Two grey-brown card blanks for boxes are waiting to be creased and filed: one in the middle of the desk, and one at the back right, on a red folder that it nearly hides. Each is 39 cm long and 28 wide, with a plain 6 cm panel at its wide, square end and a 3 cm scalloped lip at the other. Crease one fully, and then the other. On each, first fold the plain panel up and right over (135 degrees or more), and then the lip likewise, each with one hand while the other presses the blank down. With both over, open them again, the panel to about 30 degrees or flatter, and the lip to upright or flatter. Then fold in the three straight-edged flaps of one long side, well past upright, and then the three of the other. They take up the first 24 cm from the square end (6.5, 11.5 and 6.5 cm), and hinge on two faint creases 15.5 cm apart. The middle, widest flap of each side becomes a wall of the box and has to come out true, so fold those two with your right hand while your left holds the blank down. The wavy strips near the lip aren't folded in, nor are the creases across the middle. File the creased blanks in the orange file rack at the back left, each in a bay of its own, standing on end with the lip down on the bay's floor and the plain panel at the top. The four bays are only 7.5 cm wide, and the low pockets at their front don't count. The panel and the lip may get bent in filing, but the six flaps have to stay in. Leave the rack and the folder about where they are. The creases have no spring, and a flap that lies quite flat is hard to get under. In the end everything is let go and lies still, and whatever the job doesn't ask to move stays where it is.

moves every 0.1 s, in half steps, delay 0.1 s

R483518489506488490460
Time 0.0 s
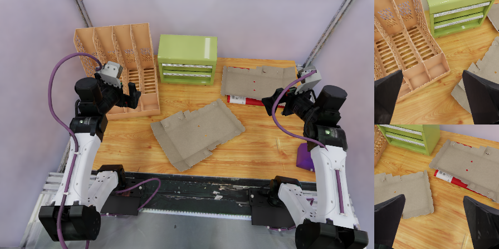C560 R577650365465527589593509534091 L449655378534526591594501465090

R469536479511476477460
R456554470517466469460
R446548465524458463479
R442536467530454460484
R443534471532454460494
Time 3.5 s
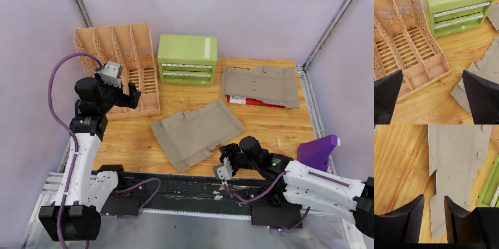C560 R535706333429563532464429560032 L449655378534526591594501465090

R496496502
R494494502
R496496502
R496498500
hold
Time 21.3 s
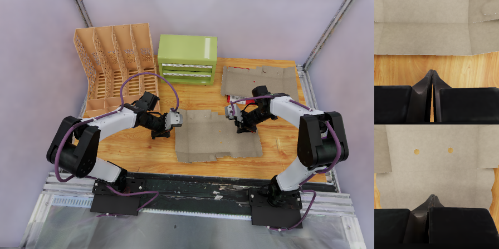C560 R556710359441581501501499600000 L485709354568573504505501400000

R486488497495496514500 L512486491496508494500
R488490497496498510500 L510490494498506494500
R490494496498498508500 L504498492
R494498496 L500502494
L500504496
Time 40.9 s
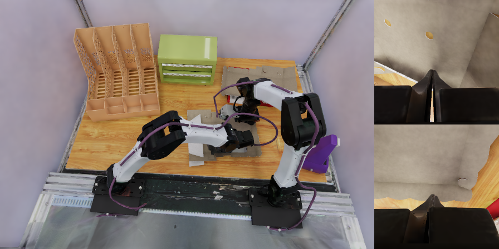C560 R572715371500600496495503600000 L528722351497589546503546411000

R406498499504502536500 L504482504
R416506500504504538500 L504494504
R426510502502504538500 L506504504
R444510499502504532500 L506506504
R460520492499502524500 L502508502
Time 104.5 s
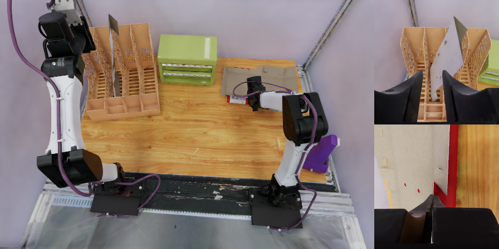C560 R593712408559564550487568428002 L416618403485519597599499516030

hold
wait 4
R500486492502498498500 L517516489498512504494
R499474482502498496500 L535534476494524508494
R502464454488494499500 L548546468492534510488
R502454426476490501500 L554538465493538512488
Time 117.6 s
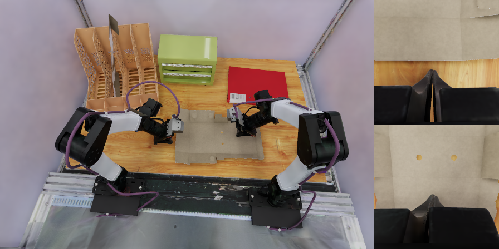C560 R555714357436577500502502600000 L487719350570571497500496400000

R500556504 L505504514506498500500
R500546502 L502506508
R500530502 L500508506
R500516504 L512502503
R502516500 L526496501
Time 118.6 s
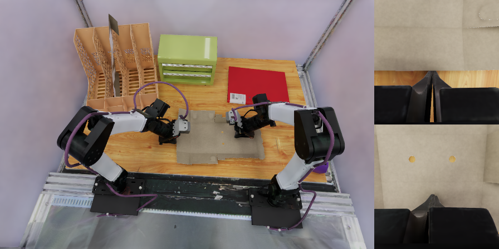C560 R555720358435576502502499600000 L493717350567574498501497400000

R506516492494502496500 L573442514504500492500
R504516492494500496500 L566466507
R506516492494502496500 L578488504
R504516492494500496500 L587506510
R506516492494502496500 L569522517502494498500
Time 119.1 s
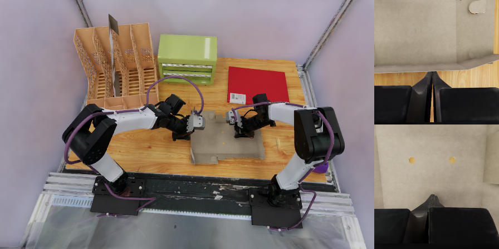C560 R555720358435576502502499600000 L508710350569572496497498400000

R506516492494500496500 L555522521504492496500
R506516492494500496500 L541508526508492494500
R504516492494500496500 L535496526508494492500
R504516492494500496500 L527488525508496494500
R506516492494500496500 L521486521508498494500
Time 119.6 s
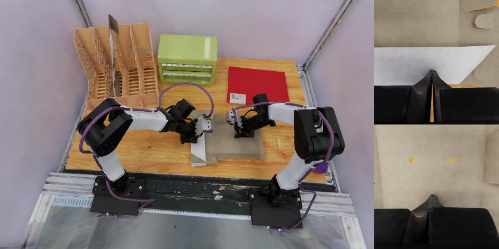C560 R555720358435576502502500600000 L515717350568573497500496400000

R506516492494502496500 L517456519506498496500
R506516492494500496500 L517424517506500496500
R506516492494500494500 L517416515506500496500
R508486492496500494500 L519426511512498505500
R510456492496500494500 L518448503517496515500
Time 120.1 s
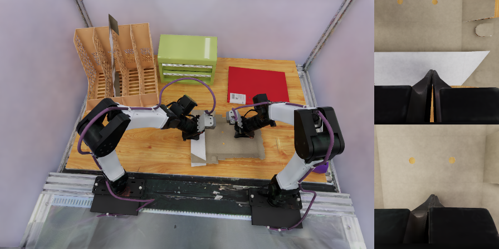C560 R555720358434576502502500600000 L517711352569572499500498400000

R510432494496500494500 L518468499517494525500
R508434496 L522478501522490535500
R506444506 L522486509526484541500
R506464504 L525500511528482547500
R506476504 L516512509529480553500
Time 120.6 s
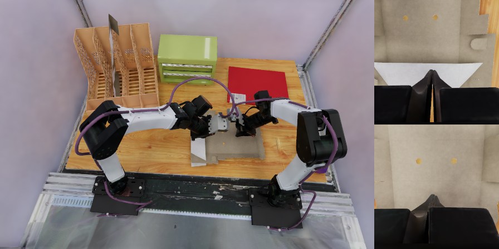C560 R555714357435576499502503600000 L524705350558581509500511401000

R535470512506500496500 L507518514529478553500
R563466519506500496500 L499518516530478549500
R573466522508502498500 L491514518526480539500
R583474518 L485514519526482537500
R580486506 L487512521526484537500
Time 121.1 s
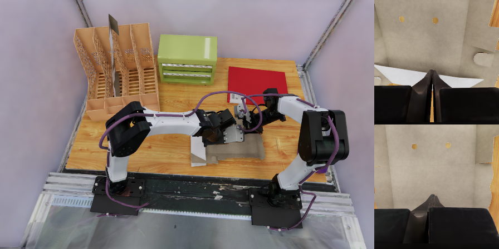C560 R563711359435576502504501600000 L529711349534591524502525403000

R574490504498494498500 L493508518526486535500
R578496504498494498500 L493512514526486535500
R582496504498492498500 L489514513526486537500
R576496500498492498500 L485508515526486535500
R570510499498492498500 L485510517524488531500
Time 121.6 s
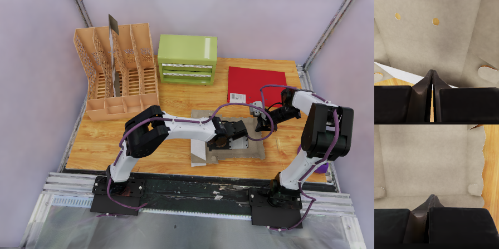C560 R578710362435576503505500600000 L530716349515592537501537407000

R556522495496492496500 L481508517519490527500
R544526492496492496500 L483504517517492521500
R532528494496494496500 L487504515513494515500
R522524497 L491504512510496509500
R516522499 L494502510508496508500
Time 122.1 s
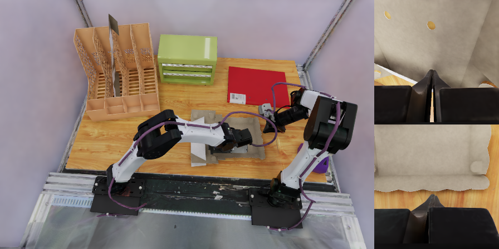C560 R587715362434576501502501600000 L528721350502590543499543410000

R514514499 L494504510508498506500
R512510499 L496508510508498504500
R512506497 L498510510508498504500
R510504496 L496516510506498504500
R510504496 L494520508506498506500
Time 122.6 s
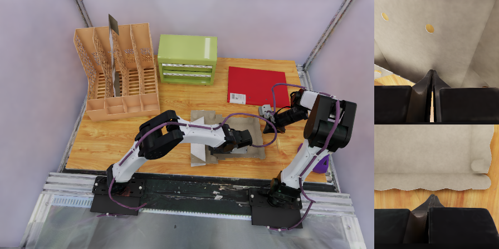C560 R587717363435576501501500600000 L528722350502590544500544410000

R510504494 L494522508504498506500
R508504494 L494522508504498504500
R506502496 L492522506
L492522506
L492522506
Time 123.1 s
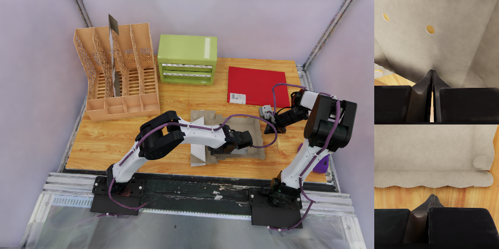C560 R589717362436577500501501600000 L529722351501589546499546411000

L492522506
L492522504
L492522504
L494520502
L494522500
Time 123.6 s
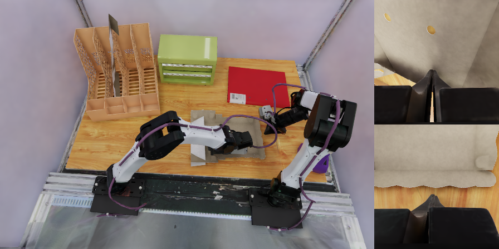C560 R589718362436577499501502600000 L529722351501588548499548412000

L494520498
L494520498
L494520498
L494520498
L494520498
L494522498
L494520498
R500504502 L494520498
R502510502500498500500 L494520498
R484508503 L494520498
R468506504 L494522498
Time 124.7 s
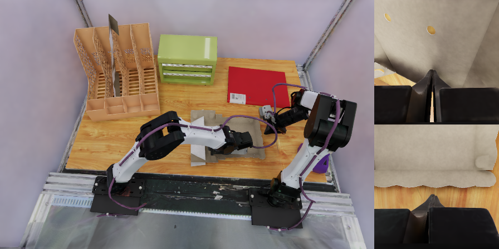C560 R589718362436577499501502600000 L529722351501588548499548412000

R454490504 L494520498
R444480503 L494520498
R456478498 L494520498
R472482497 L494520498
R484490495502504504500 L494520498
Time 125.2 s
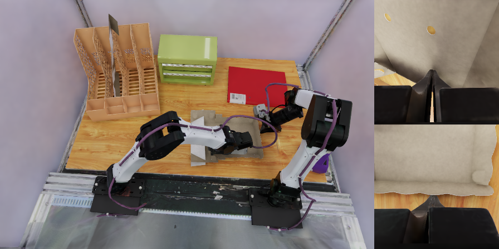C560 R584716363437577497499502600000 L529722351501588548499548412000

R486496495 L494520498
R472494493 L494522498
R462492494 L494522496
R456488496 L494520498
R458484502504502504500 L494520496
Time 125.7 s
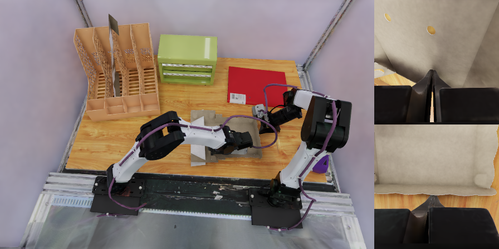C560 R581716362437578497500504600000 L529722351501588548499548412000

R468488504504502504500 L494520498
R474494503504504504500 L494520496
R474500501504502504500 L494520498
R472504501504502504500 L494520498
R470504501504502506500 L494520498
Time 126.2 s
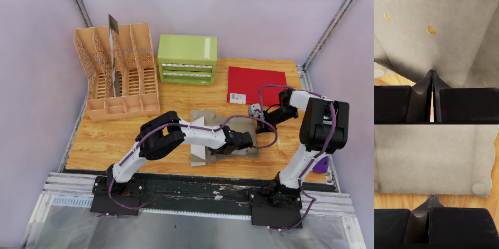C560 R578716362437578497500504600000 L529722351501588548499548412000

R474502503506502506500 L494520496
R480498505506502506500 L494520496
R482496505506500504500 L494520496
R484492505506500504500 L494520498
R484492503504500504500 L494520498
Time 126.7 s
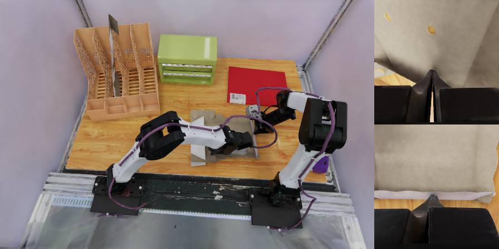C560 R576718362437578498501503600000 L529722351501588548499548412000

R486492503504500504500 L494520498
R486492503504500504500 L494522498
R486492501504500504500 L494520496
R490496500 L494520496
R494498500 L494520496
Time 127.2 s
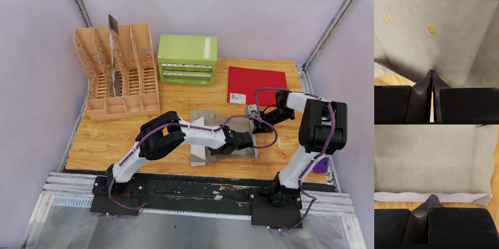C560 R575717362437577499501502600000 L529722351501588548499548412000

L494520498
L494520498
L494522498
L494520496
L494520496
R498508498 L494520496
R494512498 L494520498
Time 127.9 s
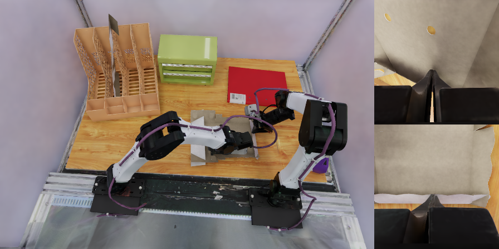C560 R574716362436577500501501600000 L529722351501588548499548412000

R494514498 L494520498
R496510500 L494520498
R498508502 L494520496
R500506502 L494520496
R500506500 L494520496
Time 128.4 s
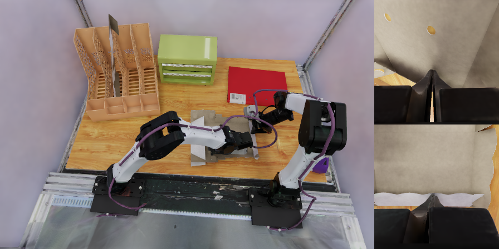C560 R573717362436577500501501600000 L529722351501588548499548412000

R500506498 L494520498
R500506498 L494520498
R500506498 L494520498
R500506498 L494520496
R500506498 L494520496
R500506498 L494520496
R500504498 L494520498
L494520498
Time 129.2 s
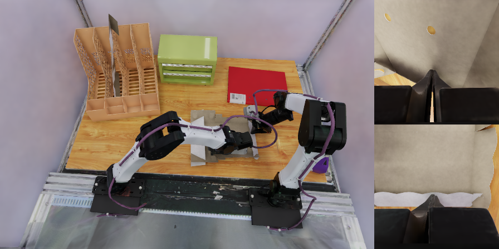C560 R573718362436577500501501600000 L529722351501588548499548412000

L494520498
L494520498
L494520496
R500468500 L494520496
R500436500 L494520496
R492440508501500486500 L494520496
R485448523505498470500 L494520498
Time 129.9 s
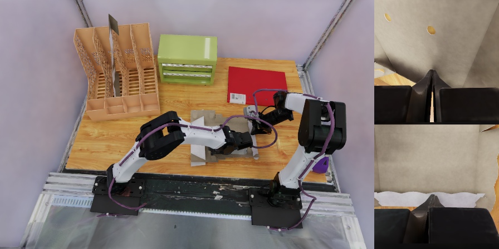C560 R573716361436577498501504600000 L529722351501588548499548412000

R481468527506498456500 L494520498
R489486531505502446500 L494520498
R504498538507506440500 L494520496
R510500548511508437500 L494520496
R513506551513508435500 L494520496
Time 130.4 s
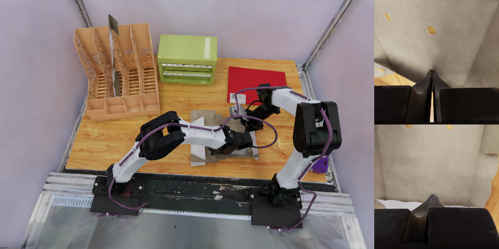C560 R566714362454589493496506600000 L529722351501588548499548412000

R514516547513508435500 L494520498
R522512539512510451500 L494520498
R526508537514510455500 L494520498
R526502541514508459500 L494520496
R520502543516506459500 L494520496
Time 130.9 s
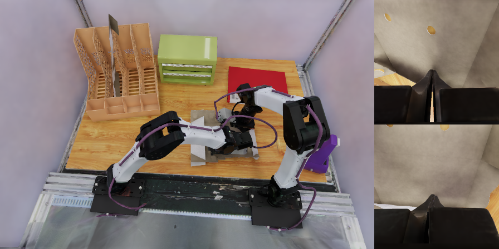C560 R564719364481598492497507600000 L529722351501588548499548412000

R514498539514504467500 L494520496
R516498533515504473500 L494520498
R518496535515504477500 L494520498
R516500535513502477500 L494520498
R512502533513502477500 L494520496
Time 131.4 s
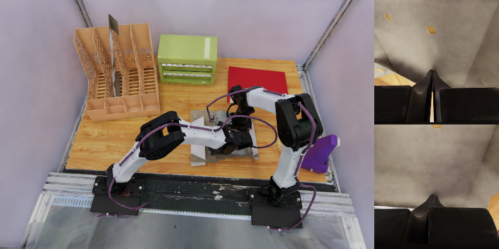C560 R565721365495600494499506600000 L529722351501588548499548412000

R514502533511500481500 L494520496
R513500529511502485500 L494520496
R513500529511500489500 L494520496
R513500529510500492500 L494520498
R513500529510500492500 L494520498
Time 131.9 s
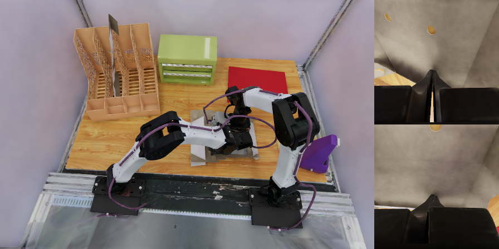C560 R565722365501600494500506600000 L529722351501588548499548412000

R511500527510500494500 L494520496
R507500524510500496500 L494520496
R505500520508500496500 L494520496
R503500518508500498500 L494520496
R501500514 L494520496
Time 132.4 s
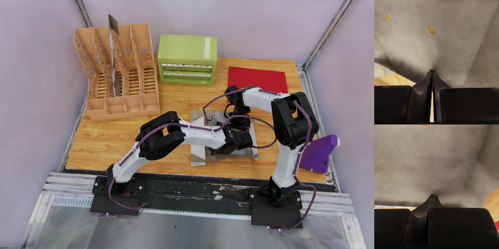C560 R566722367504600496500504600000 L529722351501588548499548412000

R500500510 L494520498
R498500508 L494520498
R496500504 L494520496
L494520496
L494520496
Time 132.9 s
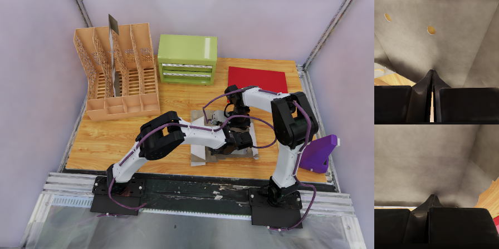C560 R567722369505600499500501600000 L529722351501588548499548412000

L494520498
R510498502 L494520498
R524498505 L494522496
R530490505 L494520496
R536484504 L494520496
R544476500 L494520496496500504500
R548468494 L492520496
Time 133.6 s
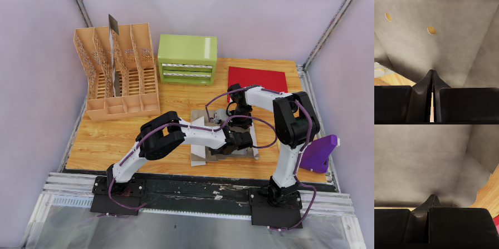C560 R569722370503600499501501600000 L529722351501587549499549413000

R556464489 L492520496496500504500
R565460487 L492520496494500504500
R559466483 L492520496494500504500
R549474476496496496500 L492520496494500504500
R531482470494494496500 L492520496494500504500
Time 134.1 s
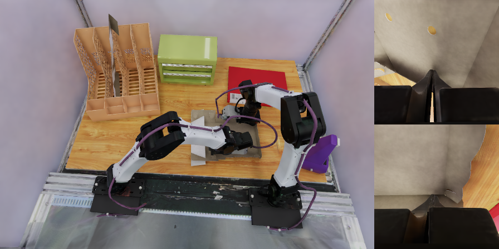C560 R578720374502600502502498600000 L529722352502587549499549413000

R519484469494494496500 L492518496494500504500
R513480473494496496500 L492518496494500504500
R513478473 L492518494494500504500
R515456475 L494496496494500504500
R519434477 L498472496494500504500
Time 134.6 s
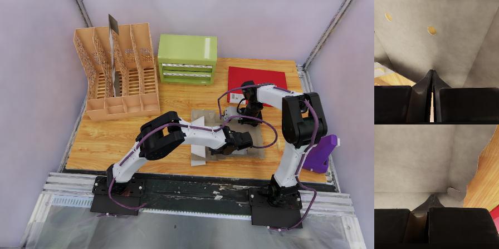C560 R579720373502600500500500600000 L529722352502587549499549413000

R517438479 L498472496494500504500
R513448487 L496474496494500504500
R509464490 L498474498
R507474488 L498474498
R475478489498500508500 L500474498
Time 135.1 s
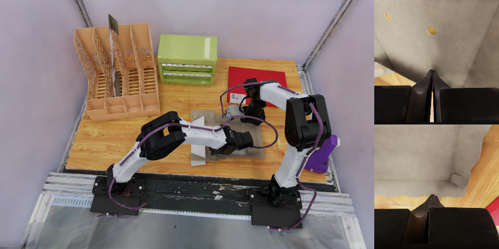C560 R580715371503600499500501600000 L529722351501587548499548413000

R443484491501500518500 L500474498
R428490494501500524500 L500476500
R405500491500502532500 L498478504
R398506493500502536500 L500480506
R404506497502504534500 L500484508
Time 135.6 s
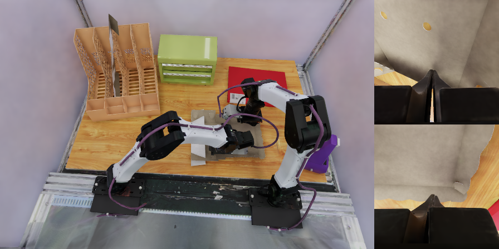C560 R574714369496600498498502600000 L529721350500589545498545411000

R414512498502504536500 L502496508
R426518498500504536500 L502508506
R444518495499504530500 L502508506
R459526490497502522500 L500508504
R471532485497502514500 L500508504
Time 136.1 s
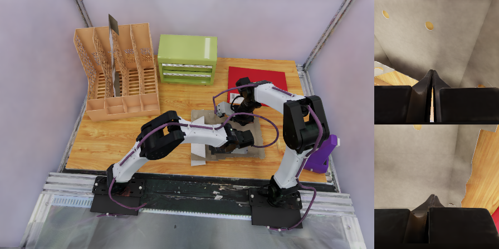C560 R563715371480598500499500600000 L529721350499589545498545411000

R477530487496502510500 L500508504
R479532487494502508500 L500508504
R479532487494502508500 L498508504
R481538485494502508500 L496508502
R483542481492502506500 L496504502
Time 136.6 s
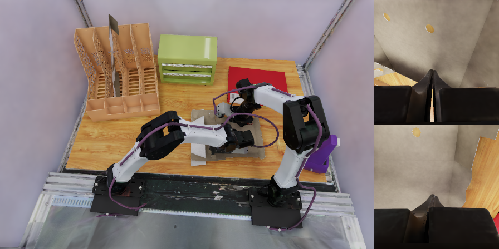C560 R562717371478597502500498600000 L529722351500589545499545411000

R483544481490502506500
R483542483492502506500
R483538483492500506500
R485532481490500506500
R483526483490500506500
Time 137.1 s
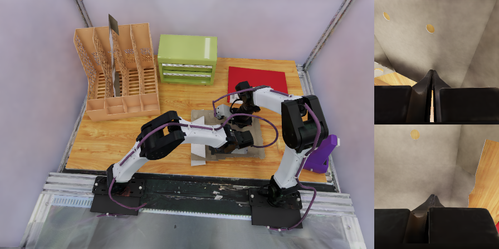C560 R562720371477597502500498600000 L529722351500589546499546411000

R483526483490500506500
R483524483492500506500
R483522483492500506500
R487520483492500504500
R487518485492500504500
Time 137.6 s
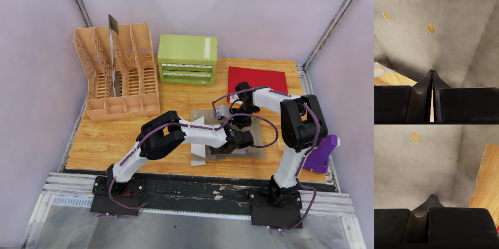C560 R562721371477597501500498600000 L529722351500589546499546411000

R489518485492500504500
R489518485492500502500
R489518485492500502500
R489518485492498502500
R491516484492498502500
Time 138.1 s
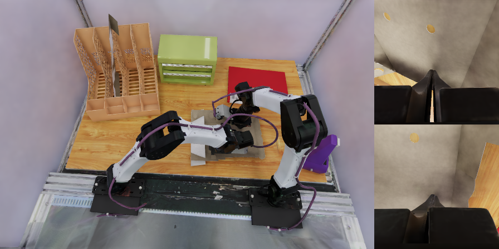C560 R561721371476597502501499600000 L529722351500589546499546411000

R491516484492498502500
R491516484494498502500
R491516484494498502500
R491516484492498502500
R491516484492498502500
R491518484492498502500 L492502500
R491516484494498502500 L486502503
R491516484492498502500 L466484502
R491516484494498502500 L448464503
